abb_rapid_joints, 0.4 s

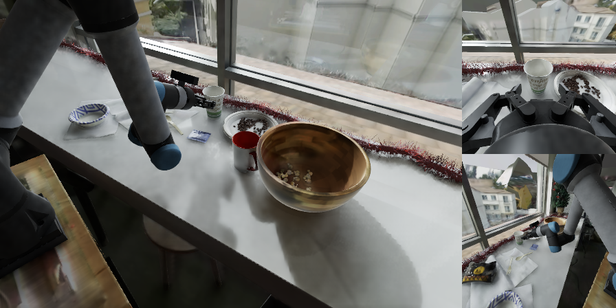R joints -190 -44 127 -231 -67 -14, 630 123 112, 83 25 -50, 28 -96 0, 85. Camera 137 -539 587, 52 53 -67, 73 -68 2
MoveAbsJ [-189.9,-43.7,126.9,-230.6,-67.3,-13.9], vmax, fine, tool0;
g_MoveTo 84.8;

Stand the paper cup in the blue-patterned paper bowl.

MoveAbsJ [-187.1,-38.4,118.2,-227.4,-69.6,-12.1], vmax, fine, tool0;
g_MoveTo 84.9;
